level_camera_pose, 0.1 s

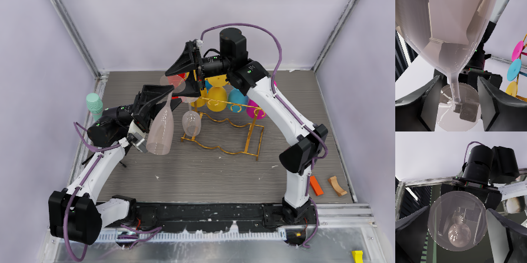R -80 503 444, -98 4 -18, 6 99 -11, 70. L -76 500 391, 95 -32 -4, 31 94 -11, 46. Camera 965, -2 87 50, 100 2 0
R480626361402504482506599489070 L481625348595468496531594489046

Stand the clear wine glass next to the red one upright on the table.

R480626361402504482506599489029 L481624348594467496532594491046
